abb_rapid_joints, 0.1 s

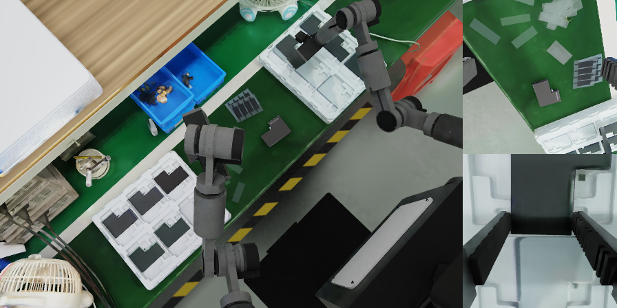R joints 142 -94 -66 -65 -17 98 -20, 556 -368 65, 28 1 -96, 0 -100 0, 43. L joints -144 -118 121 -75 -19 121 -119, 472 66 248, 7 -19 -98, 91 -38 14, 87. Camera 268 208 1187, 18 -17 -97, -70 -72 0
T_ROB_R: MoveAbsJ [142.2,-93.7,-66.2,-65.3,-16.7,97.9,-20.0], vmax, fine, tool0;
T_ROB_R: g_MoveTo 42.7;
T_ROB_L: MoveAbsJ [-143.9,-117.7,120.8,-75.2,-18.8,121.3,-118.6], vmax, fine, tool0;
T_ROB_L: g_MoveTo 86.5;

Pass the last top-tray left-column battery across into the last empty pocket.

T_ROB_R: MoveAbsJ [142.2,-93.8,-66.5,-67.0,-16.6,99.0,-20.6], vmax, fine, tool0;
T_ROB_R: g_MoveTo 31.7;
T_ROB_L: MoveAbsJ [-147.9,-120.6,126.2,-67.3,-16.3,122.0,-119.3], vmax, fine, tool0;
T_ROB_L: g_MoveTo 86.3;
